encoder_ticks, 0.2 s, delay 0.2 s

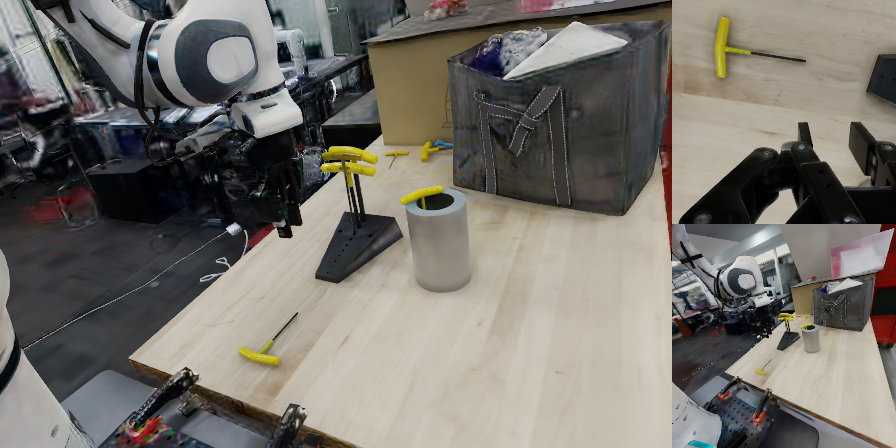R joints 5 -3 -4 -149 4 147 77, 441 13 188, 1 4 -100, 99 15 2, 34. Camera -35 -409 505, 72 51 -47, 47 -86 -20
2102,2010,2003,349,2094,3719,2926,34

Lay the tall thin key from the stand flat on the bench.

2067,2174,1973,738,2179,3447,2786,33
